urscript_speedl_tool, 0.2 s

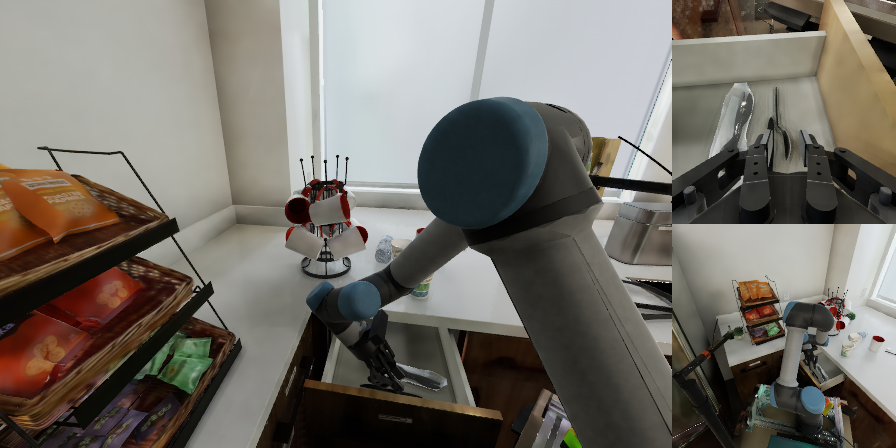R 151 590 493, 67 72 -19, -28 0 -96, 29. Camera 504, 0 34 94, 100 0 0

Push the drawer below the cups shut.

speedl(in_tool([0.010, 0.001, -0.010, 0.43, -0.06, -0.54]), a=5)
rq_move(167)
